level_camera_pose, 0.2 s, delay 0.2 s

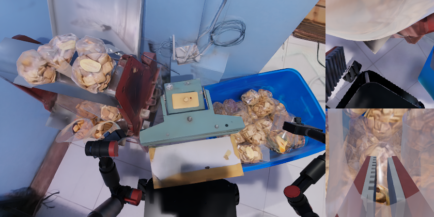R 672 1081 309, -6 85 52, 98 15 -13, 8. L -250 935 188, 5 96 28, 81 -20 56, 70. Camera 895, -3 94 35, 100 3 0
R668770327494585552598515487008 L438734297505596528581480556070

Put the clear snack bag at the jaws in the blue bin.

R668771327494585552598515487002
